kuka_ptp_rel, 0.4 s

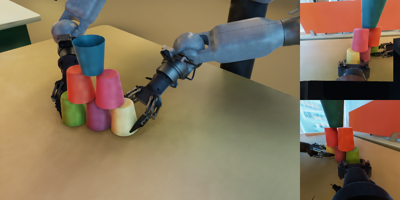R joints -4 58 -77 34 79 25 -42, 664 -136 16, 46 77 -44, 86 -51 2, 72. L joints 36 -76 34 -74 -49 7 -48, 591 -6 16, 87 -5 -48, -6 -100 -1, 73. Camera 946 448 496, -58 -58 -58, -70 71 0

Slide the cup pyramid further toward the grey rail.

R: PTP_REL {A1 0.09, A2 0.15, A3 0.45, A4 1.22, A5 0.70, A6 -1.77, A7 4.62}
R: GRIP(57.6)
L: PTP_REL {A1 -3.33, A2 1.02, A3 0.28, A4 3.19, A5 -1.07, A6 0.80, A7 6.96}
L: GRIP(56.8)
